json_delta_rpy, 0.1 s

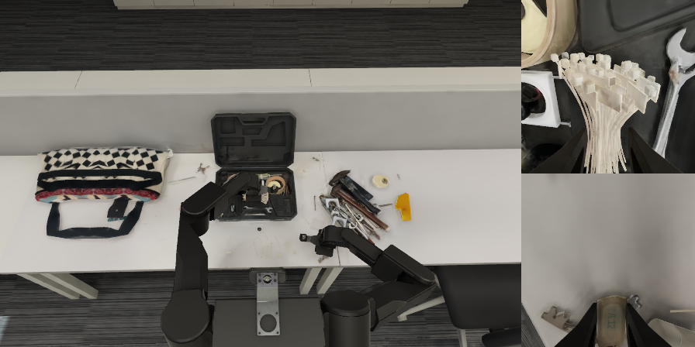R 342 -242 7, 8 7 -99, 98 -21 6, 24. L 581 31 32, 17 -6 -98, -99 0 -17, 34. Camera -128 25 1306, 55 -2 -84, -2 -100 1

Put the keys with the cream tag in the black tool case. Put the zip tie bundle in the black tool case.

{"right": {"position": {"x": -0.3, "y": 0.0, "z": 10.2}, "grip": 0.00}, "left": {"position": {"x": -0.7, "y": 1.8, "z": 8.2}, "grip": 0.35}}
